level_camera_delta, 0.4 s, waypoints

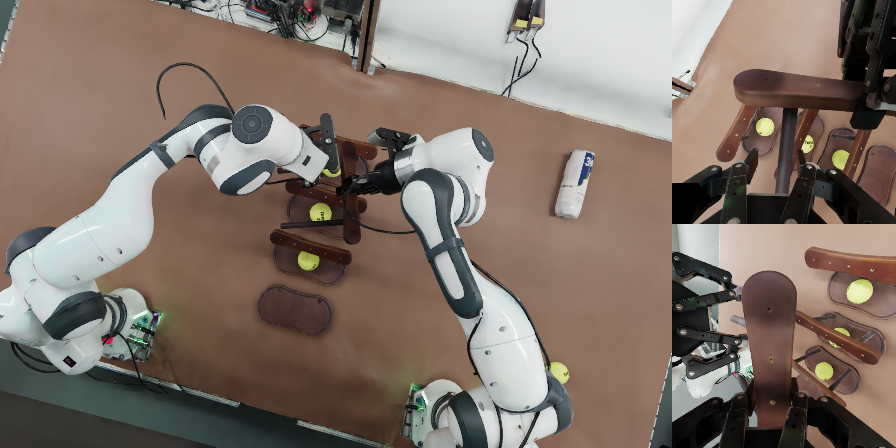R 33 1023 133, -68 71 -15, 71 70 7, 37. L -41 1052 203, 28 96 0, 14 -4 -99, 46. Camera 1436, 1 100 6, 100 -1 0

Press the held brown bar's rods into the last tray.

R503508504499501499463 L503497498500501499499
